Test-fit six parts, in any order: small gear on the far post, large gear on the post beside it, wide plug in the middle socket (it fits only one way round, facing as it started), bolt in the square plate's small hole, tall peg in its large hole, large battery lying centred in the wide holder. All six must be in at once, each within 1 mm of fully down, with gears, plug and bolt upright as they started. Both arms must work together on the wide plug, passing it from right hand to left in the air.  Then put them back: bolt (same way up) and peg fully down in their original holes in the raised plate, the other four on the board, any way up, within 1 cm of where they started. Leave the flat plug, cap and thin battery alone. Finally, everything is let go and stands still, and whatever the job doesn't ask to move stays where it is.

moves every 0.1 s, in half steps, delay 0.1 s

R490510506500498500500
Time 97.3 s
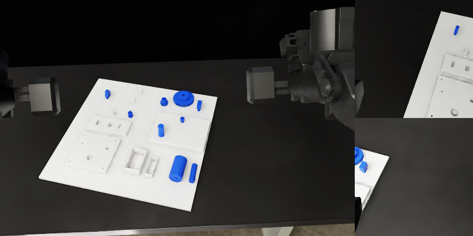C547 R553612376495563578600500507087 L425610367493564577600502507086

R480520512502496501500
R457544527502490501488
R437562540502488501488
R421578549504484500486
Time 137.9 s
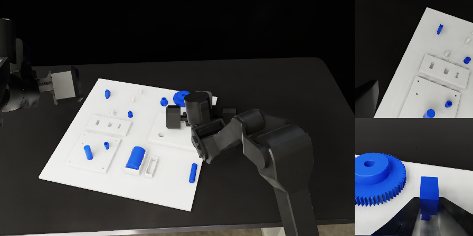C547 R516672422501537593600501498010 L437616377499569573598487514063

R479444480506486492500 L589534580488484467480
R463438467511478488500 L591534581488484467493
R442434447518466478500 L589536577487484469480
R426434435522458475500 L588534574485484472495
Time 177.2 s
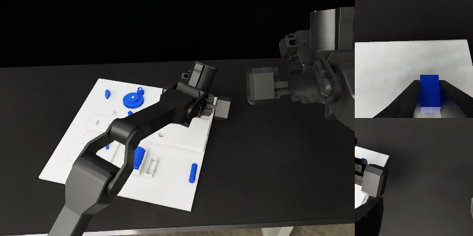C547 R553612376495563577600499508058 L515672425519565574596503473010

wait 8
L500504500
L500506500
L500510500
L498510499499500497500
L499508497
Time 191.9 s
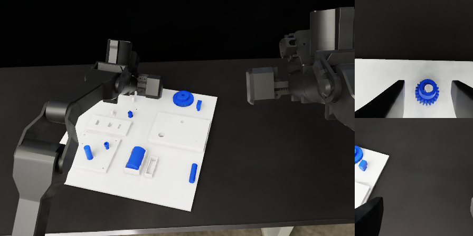C547 R553612376495563577600499508058 L469666438517565574597501477031

hold
L503504504
L504510509
L503522513
L505530516
L503530515502500501494
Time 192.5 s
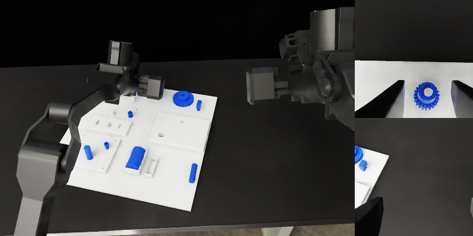C547 R553612376495563577600499508058 L470670440517565574597501477031

L501530512502500501494
L501520507500500500495
L501512503
L499502502500500500488
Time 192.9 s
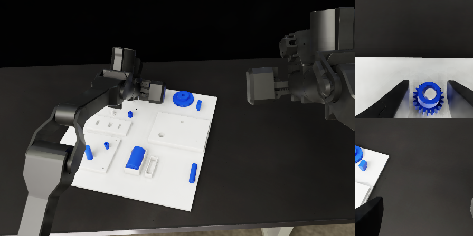C547 R553612376495563577600499508058 L471674442517565574597501477021

L498504499500500500491
hold
hold
hold
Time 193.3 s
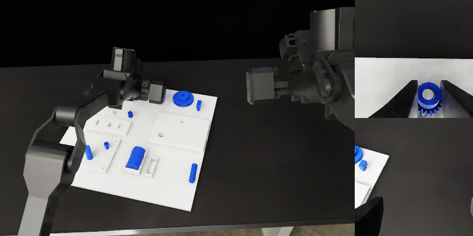C547 R553612376495563577600499508058 L471674442517565574597501476014

hold
L497502501
L500498500
L500494500500500500495
L500490500500500500495
L499478502501500498495
L500472500500500500505
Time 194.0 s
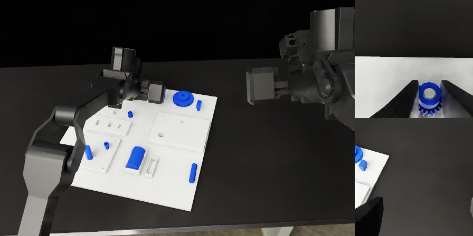C547 R553612376495563577600499508058 L471673442517565574597501477013

L509466496
L517462493502502501500
L540474478503508499500
L560486466502512501500
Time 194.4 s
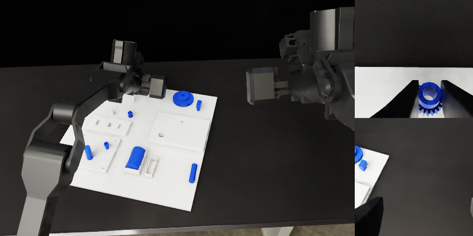C547 R553612376495563577600499508058 L473668441518565574597501476013

L571510458500514500500
L572524456500514500500
L553526467500512500500
L533522479500508500500
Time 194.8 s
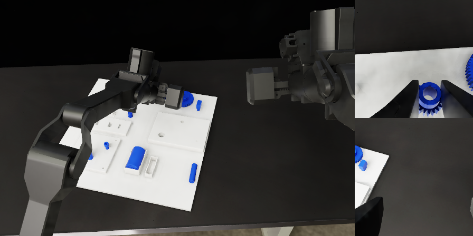C547 R553612376495563577600499508058 L486670432524565572594501467013

L514512494
L505506498
hold
hold
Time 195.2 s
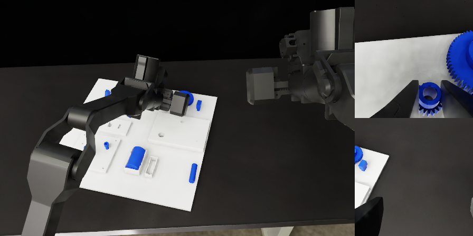C547 R553612376495563577600499508058 L489673430526565571594501465013

L502496501
L502496501
L502496501
hold
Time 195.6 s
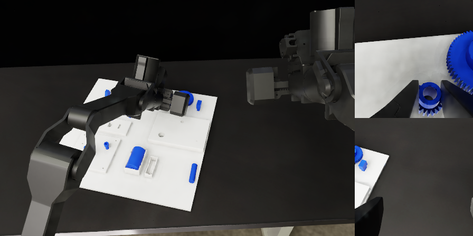C547 R553612376495563577600499508058 L489673431526565571594501465013

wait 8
L500504500
L504508500
L502508501500500500514
L500508500
L500504500500500500506
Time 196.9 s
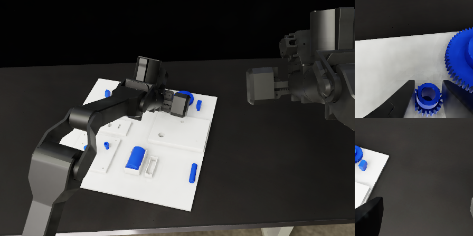C547 R553612376495563577600499508058 L489674431526565571593501464023

L500502500500500500494
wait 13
L500496500
L501490498
L500472496
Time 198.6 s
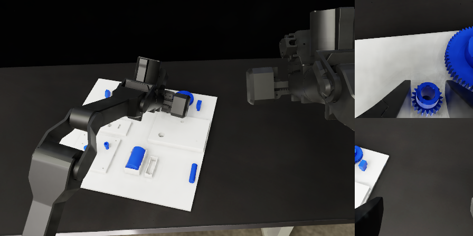C547 R553612376495563577600499508058 L489674430526565571593501464023

L497458492
R488508501498496499500 L493440487
R475516501495490497500 L490432484
R445536501487478491500 L476432468500496500500
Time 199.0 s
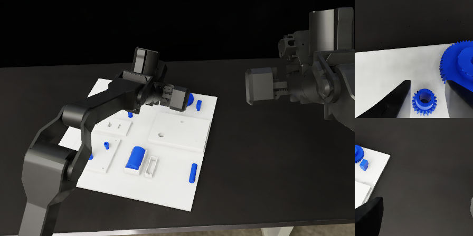C547 R551612376493564577600499509058 L489665429526565571593501464023

R423548501482470486500 L462430456500492500500
R403562500477460484505 L441436440500488500508
R396568501474456480505 L426438430500486500508
R391570502474452480505 L417442421500484500508
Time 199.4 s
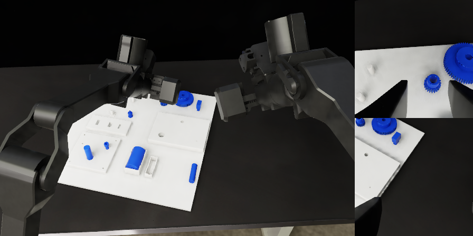C547 R532625376482576562593492536064 L478649417522565573595502470032

R390570500476452481500 L417440421502482501500
R392568501478452482500 L418442419500482500508
R392570501479452480500 L416442419500484500505
R392570501479452480505 L416442419500484500508
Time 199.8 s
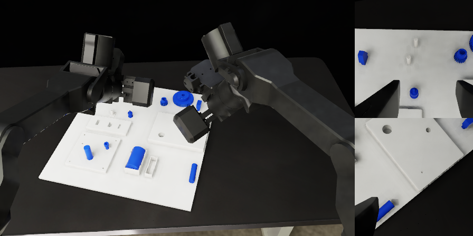C547 R513637376476587544577489563064 L464638403514565575598502480039

R392570501478452482505 L416442419500482500500
R392570501478450482500 L416442419500482500508
R392568501478450482500 L416442419502484501500
R399562500481454484500 L416442419500484500508
